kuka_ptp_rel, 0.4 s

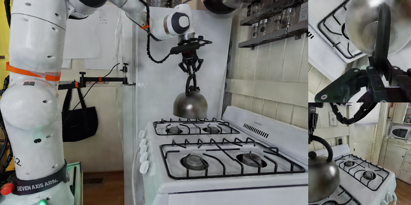R joints 12 10 5 -93 -4 120 -18, 666 196 295, 31 6 -95, -56 82 -13, 18. Camera 127 -488 293, 41 90 -17, 91 -41 2

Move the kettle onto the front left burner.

PTP_REL {A1 1.72, A2 -4.18, A3 1.69, A4 -6.01, A5 -1.34, A6 1.56, A7 4.54}
GRIP(0.0)
